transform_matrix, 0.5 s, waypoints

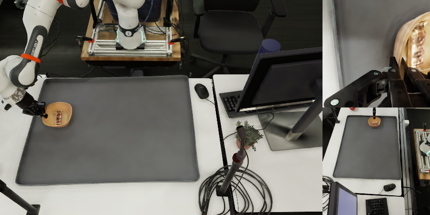R 555 -383 35, -2 37 -93, -4 93 37, 4. Camera 1310 198 1160, -58 0 -81, -1 100 0
matrix: -0.999 -0.040 -0.020 0.555 -0.045 0.927 0.371 -0.383 0.004 0.372 -0.928 0.035; gripper: 0.004

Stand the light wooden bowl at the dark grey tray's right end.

matrix: -0.999 -0.032 -0.017 0.554 -0.036 0.928 0.371 -0.383 0.004 0.371 -0.928 0.035; gripper: 0.030
